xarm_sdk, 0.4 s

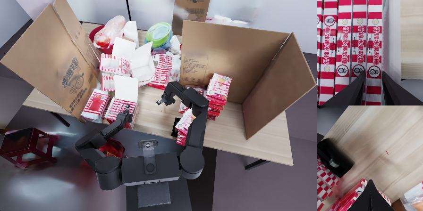R 530 -157 211, -7 12 -99, 89 46 -1, 0. L 487 163 145, 45 -14 -88, -33 -94 -2, 27. Camera -158 -43 1390, 50 -3 -86, -11 -99 -2
right.set_servo_cartesian([529.5, -156.6, 211.4, -179.5, -7.7, 117.3])
right.set_gripper_position(0)
left.set_servo_cartesian([487.5, 163.5, 145.4, -178.7, -27.9, -19.7])
left.set_gripper_position(232)

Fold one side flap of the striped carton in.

right.set_servo_cartesian([529.5, -156.6, 211.4, -179.5, -7.7, 117.2])
right.set_gripper_position(3)
left.set_servo_cartesian([487.8, 170.5, 212.6, -179.0, -26.6, -20.4])
left.set_gripper_position(573)
